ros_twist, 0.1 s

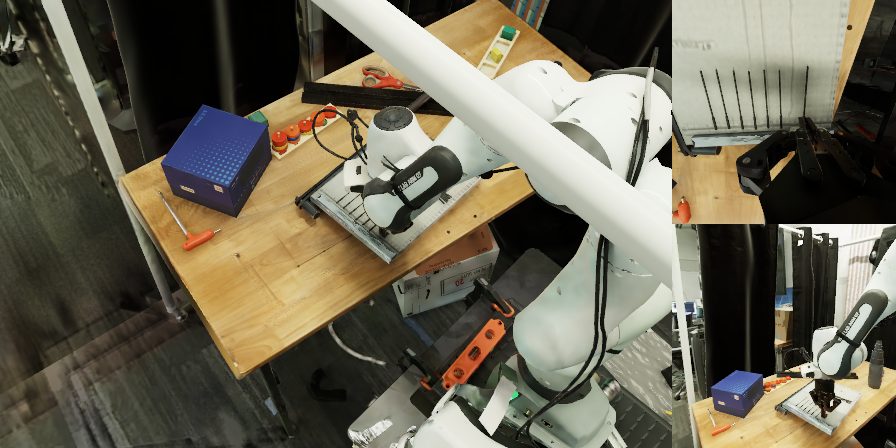R 431 -8 71, -4 -1 -100, -100 -2 4, 2. Camera -41 552 1234, 40 -36 -84, -67 -74 -1

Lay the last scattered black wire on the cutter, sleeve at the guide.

twist: {linear: {x: 0.001, y: 0.002, z: -0.007}, angular: {x: -0.01, y: -0.05, z: 0.00}}
gripper: {position: 0.000}
